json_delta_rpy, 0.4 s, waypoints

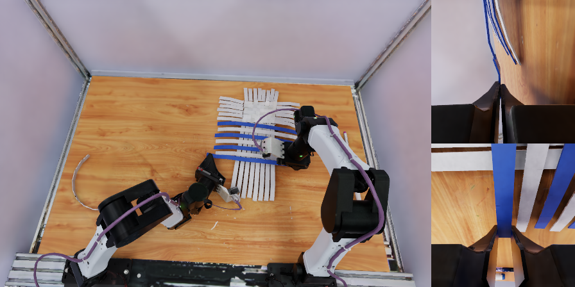R 342 -318 33, -5 13 -99, 99 -10 -7, 14. L 364 -24 35, 87 -44 -21, -18 12 -98, 1. Camera 49 -48 855, 41 1 -91, 2 -100 0

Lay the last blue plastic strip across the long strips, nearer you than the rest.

{"right": {"position": {"x": -4.2, "y": -6.1, "z": -7.1}, "rotation": {"roll": 1.0, "pitch": 0.7, "yaw": -0.1}, "grip": 0.00}, "left": {"position": {"x": 5.6, "y": -2.0, "z": 11.3}, "rotation": {"roll": -3.8, "pitch": -1.6, "yaw": 1.6}, "grip": 0.00}}
